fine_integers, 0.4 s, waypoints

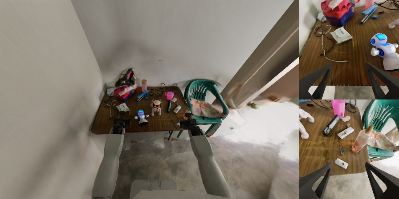R 585 -293 114, 76 -9 -64, 1 -99 16, 89. L 593 294 128, 77 9 -63, 1 -99 -13, 89. Base. Camera 158 58 865, 69 -1 -73, 0 -100 1
58498,-29350,11355,27251,1197,12564,8914,59291,29446,12845,-27302,685,-12949,8925,0,0,0

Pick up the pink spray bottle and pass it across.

59996,-30853,10855,26412,928,14823,8890,59291,29446,12845,-27302,685,-12949,8925,0,0,0
